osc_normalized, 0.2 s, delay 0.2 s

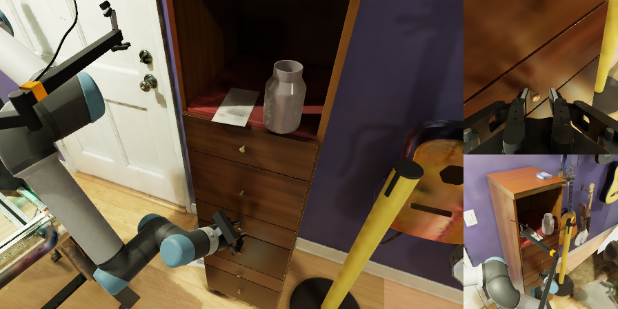R 825 -98 -382, 50 64 -58, 60 -74 -30, 29. Camera 863 -617 418, -8 74 -67, 99 10 -1

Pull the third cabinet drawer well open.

[-0.009, 0.010, -0.023, 0.000, 0.000, 0.000, 0.32]
